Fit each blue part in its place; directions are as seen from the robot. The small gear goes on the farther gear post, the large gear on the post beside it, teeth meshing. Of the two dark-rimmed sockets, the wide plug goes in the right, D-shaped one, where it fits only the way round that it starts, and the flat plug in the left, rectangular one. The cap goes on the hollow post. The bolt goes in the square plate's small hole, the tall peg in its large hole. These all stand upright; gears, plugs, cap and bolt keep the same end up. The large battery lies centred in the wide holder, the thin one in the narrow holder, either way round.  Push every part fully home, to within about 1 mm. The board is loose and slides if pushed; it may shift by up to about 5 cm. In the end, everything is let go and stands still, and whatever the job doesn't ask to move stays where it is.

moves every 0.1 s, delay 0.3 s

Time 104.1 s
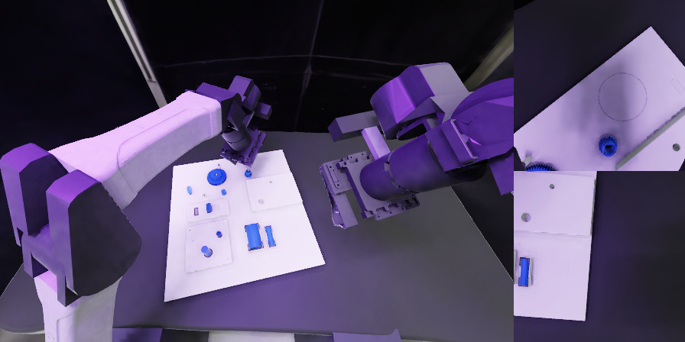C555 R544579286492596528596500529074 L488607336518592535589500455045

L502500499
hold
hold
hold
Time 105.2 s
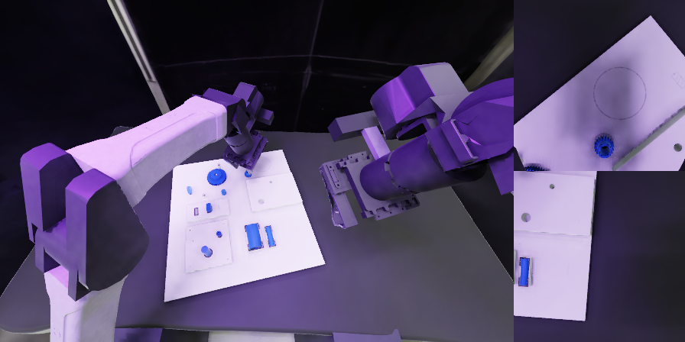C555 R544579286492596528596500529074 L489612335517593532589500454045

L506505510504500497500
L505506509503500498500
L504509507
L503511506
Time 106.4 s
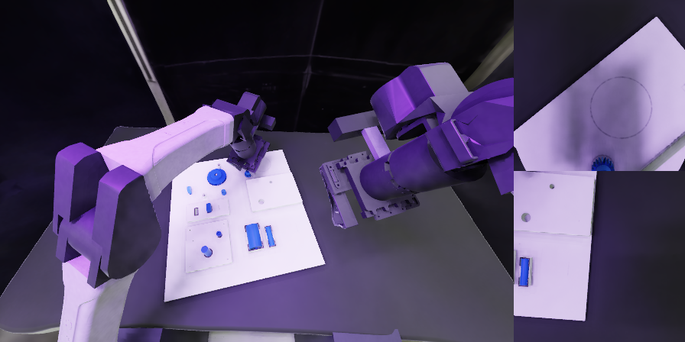C555 R544579286492596528596500529074 L491617338518593533589500454045

hold
hold
L500498500
L500497500
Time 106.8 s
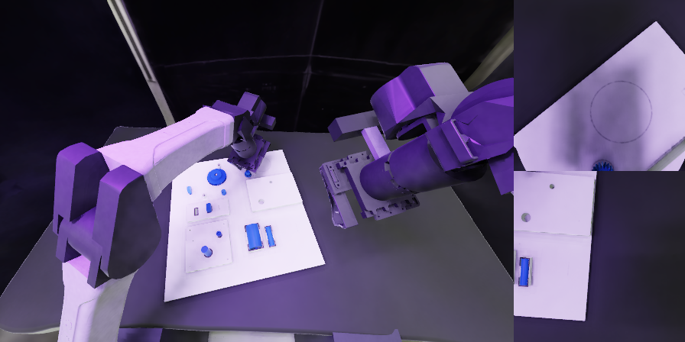C555 R544579286492596528596500529074 L491618338518592535589500454045

L500497500
L500497500
L500497500
L500497500
L500497500
L500497500
L499497500
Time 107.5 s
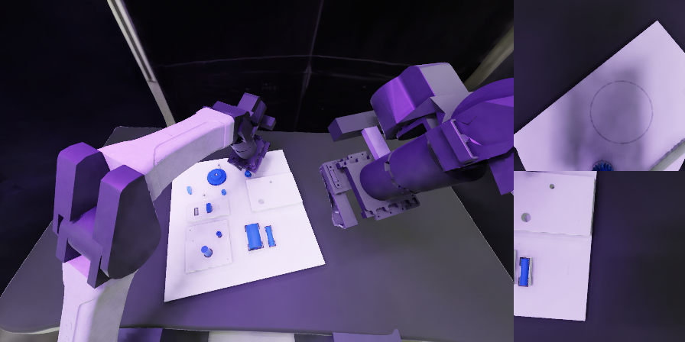C555 R544579286492596528596500529074 L491618338518592535589500454045

L499497500
L500498500
L500498500
L500498500
L500498500
L499498500
L500498500
L500498500
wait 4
L500499500500501500460
L500500500500501500460
L500500500500500500469
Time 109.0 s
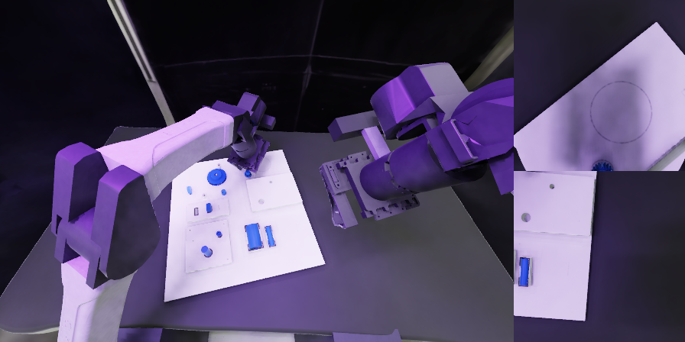C555 R544579286492596528596500529074 L491618338518592535589500454045

L500500500500500500487
L500500500500500500487
L500500500500501500487
L499494498
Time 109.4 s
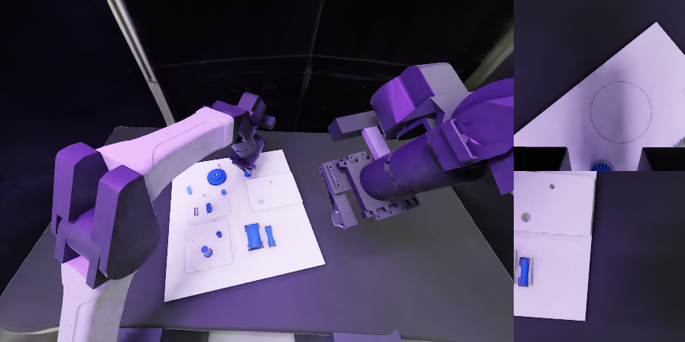C555 R544579286492596528596500529074 L491618338518592535589500454013

L498489496
L495481494500499500490
L493475493500497500490
L480477498501494500490
L468482504501492500490
L469491505500492500490
L462500509499491500490
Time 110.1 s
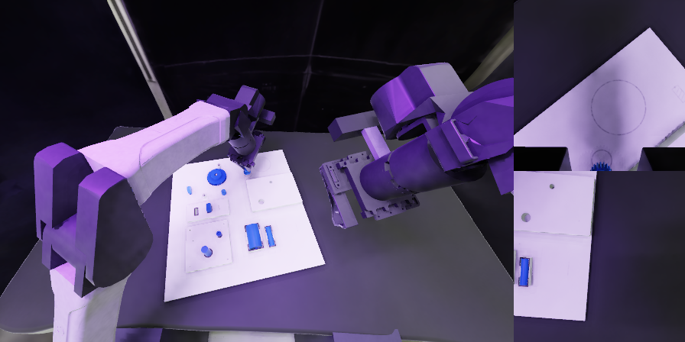C555 R544579286492596528596500529074 L490610337519591537589499454013

L463506510499492501490
L466508509499493500490
L477505508501495500490
L482502510502496500490
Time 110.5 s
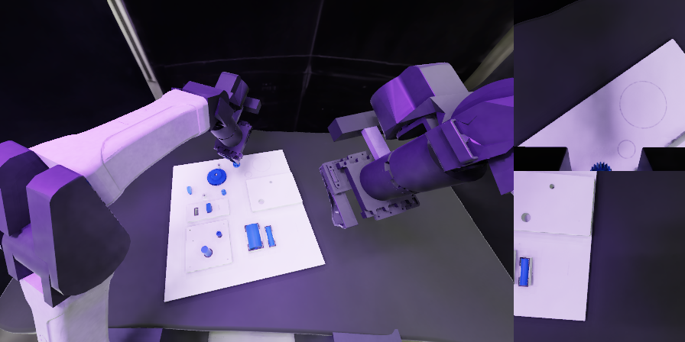C555 R544579286492596528596500529074 L480607340517590539593499462013

L486501511503497499490
L486501512504496499490
L486502510503496499490
L486503509503496500490
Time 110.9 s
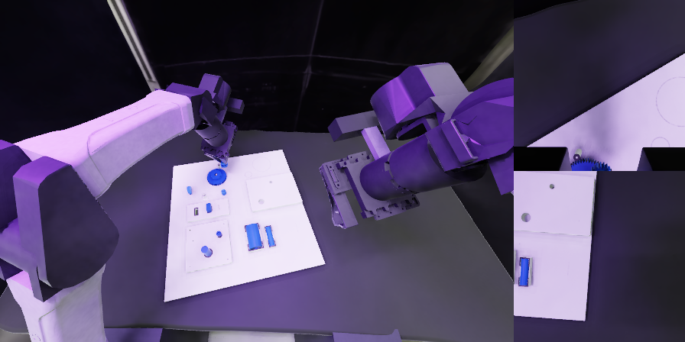C555 R544579286492596528596500529074 L472608342514591539595499468013

L489502509503497500490
L493504507
L494506506
L494508506
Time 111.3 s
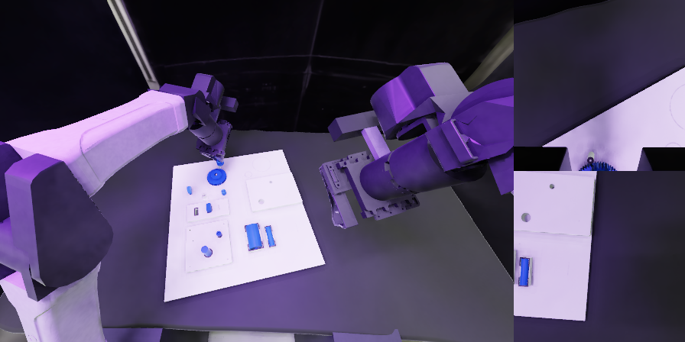C555 R544579286492596528596500529074 L469609343513590541596499471013

L494508506
L495506506
L496504506
L497503505
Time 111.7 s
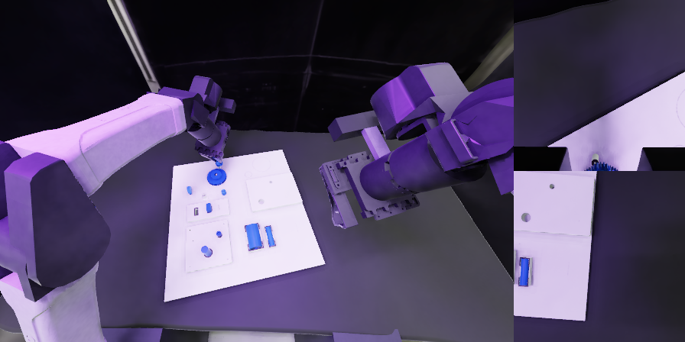C555 R544579286492596528596500529074 L468610344513590542596499472013

L497503505
L497503504
L497503504
L497503503
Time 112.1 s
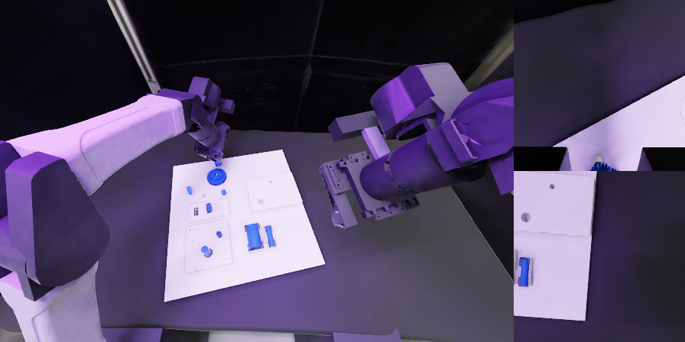C555 R544579286492596528596500529074 L467611344513590543596499472013

L498503502
L499504501
L500504500
L500504499
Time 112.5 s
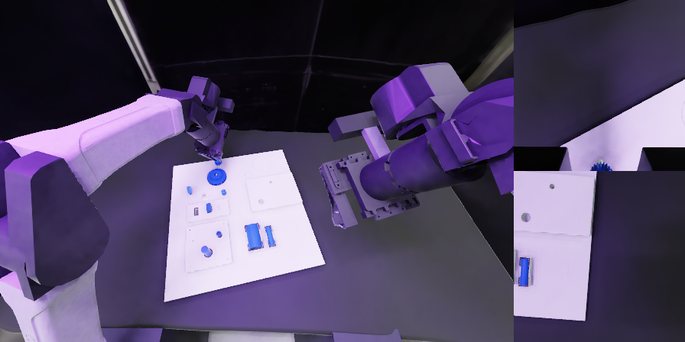C555 R544579286492596528596500529074 L467610345513589544596499472013

L500504499
L500503499
L500503499
L500502499
L500503499
